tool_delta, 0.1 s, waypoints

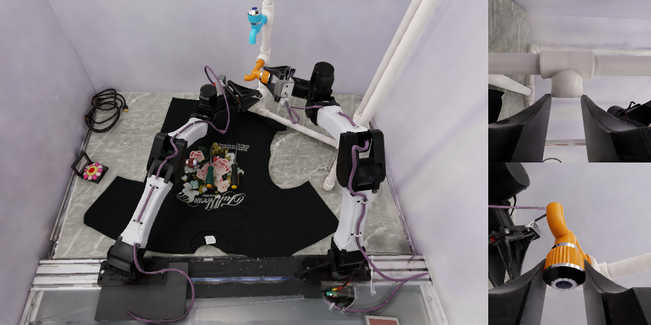R 88 658 741, -95 -1 31, 14 -90 41, 37. L 66 803 796, 85 -4 52, -7 -100 4, 36. Camera 945, 3 85 53, 100 -3 0

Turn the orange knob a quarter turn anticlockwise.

R512497501505506472463 L499499499500498500464
